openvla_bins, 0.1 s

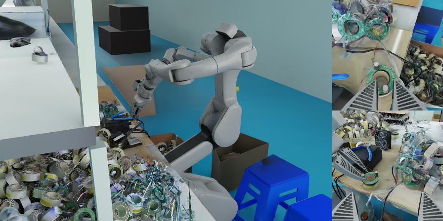R -151 -121 2266, -57 74 -36, -72 -23 66, 119. L -189 17 2132, -38 62 69, 76 -22 61, 28. Camera 816, 0 -94 -34

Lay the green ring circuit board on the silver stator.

128 128 128 128 128 128 253 133 120 120 128 128 128 65
